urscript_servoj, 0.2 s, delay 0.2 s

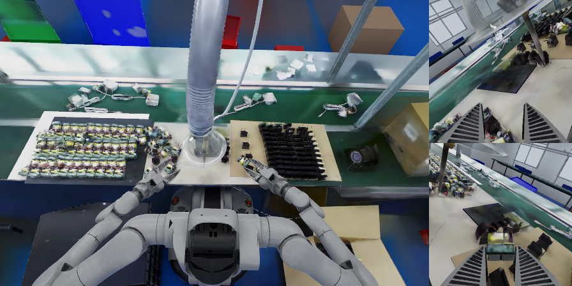R joints -138 -53 19 -129 20 0 19, 430 -181 90, 72 58 -38, 69 -63 34, 42. L joints 151 53 -25 -133 -13 -5 -10, 405 198 104, 77 -52 -36, -63 -62 -46, 60. Camera -191 9 1245, 54 -1 -84, 1 -100 2
servoj([-2.4017, -0.9321, 0.3321, -2.2456, 0.3465, -0.0016, 0.3308]) # right
rq_move(165) # right
servoj([2.6316, 0.9185, -0.4367, -2.3206, -0.2311, -0.0839, -0.1698]) # left
rq_move(126) # left

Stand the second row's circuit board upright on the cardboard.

servoj([-2.4015, -0.8819, 0.3619, -2.3681, 0.4869, -0.2583, 0.2131]) # right
rq_move(178) # right
servoj([2.6075, 0.9186, -0.5371, -2.3083, -0.4773, 0.0766, -0.1937]) # left
rq_move(139) # left
